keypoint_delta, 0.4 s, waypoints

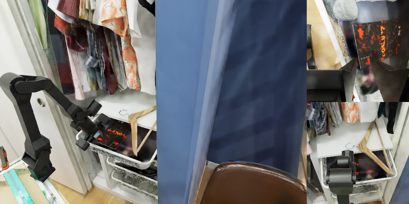R -284 708 711, 19 92 34, 58 -39 72, 26. Camera 674, -1 57 82, 100 2 0

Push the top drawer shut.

R494502485491500502507499498
